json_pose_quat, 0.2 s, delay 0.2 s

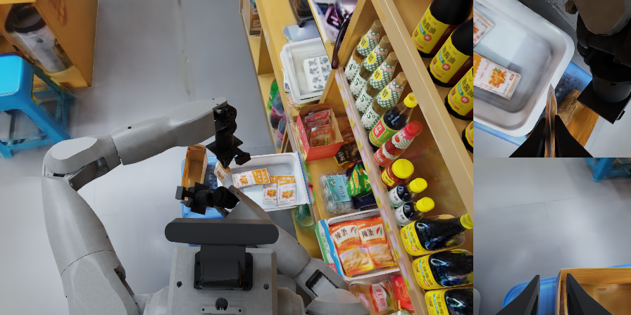R 408 183 92, 18 77 -62, 98 -12 13, 22. L 485 27 232, -41 0 -91, -61 75 27, 8. Camera 27 -33 1287, 42 2 -91, 1 -100 -2
{"right": {"position": [0.408, 0.183, 0.092], "rotation": [0.242, -0.653, -0.619, -0.364], "gripper": 0.022}, "left": {"position": [0.485, 0.027, 0.232], "rotation": [0.194, 0.347, -0.915, -0.074], "gripper": 0.008}}

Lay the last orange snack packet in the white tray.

{"right": {"position": [0.413, 0.179, 0.093], "rotation": [0.239, -0.656, -0.617, -0.363], "gripper": 0.024}, "left": {"position": [0.456, -0.027, 0.228], "rotation": [0.198, 0.209, -0.946, -0.147], "gripper": 0.005}}
